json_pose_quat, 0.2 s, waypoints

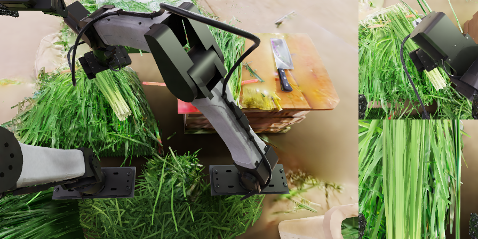R 366 217 335, 31 25 -92, 51 -86 -6, 94. L 271 251 613, 47 -1 -88, -2 -100 0, 94. Camera -83 -3 859, 44 -3 -90, -2 -100 2
{"right": {"position": [0.366, 0.217, 0.335], "rotation": [0.081, -0.947, -0.251, -0.184], "gripper": 0.094}, "left": {"position": [0.271, 0.251, 0.613], "rotation": [0.004, 0.970, -0.011, 0.245], "gripper": 0.094}}

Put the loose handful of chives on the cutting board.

{"right": {"position": [0.369, 0.230, 0.328], "rotation": [0.081, -0.947, -0.244, -0.193]}}
